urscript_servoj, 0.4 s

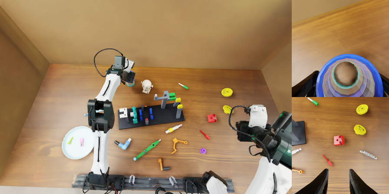R joints -35 60 80 -75 -17 -29, 220 -341 307, 61 -6 -79, -3 -100 5, 28. L joints -4 143 127 -38 8 15, 621 168 90, 57 -20 -80, -35 -94 -1, 66. Camera 12 40 895, 49 1 -87, 3 -100 0
servoj([-0.6145, 1.0531, 1.3996, -1.3080, -0.2924, -0.5108]) # right
rq_move(180) # right
servoj([-0.0681, 2.4959, 2.2156, -0.6668, 0.1431, 0.2547]) # left
rq_move(78) # left

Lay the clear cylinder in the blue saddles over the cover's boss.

servoj([-0.5937, 1.0845, 1.4337, -1.3134, -0.3117, -0.4787]) # right
rq_move(177) # right
servoj([-0.0686, 2.4855, 2.2361, -0.6967, 0.1486, 0.2539]) # left
rq_move(130) # left
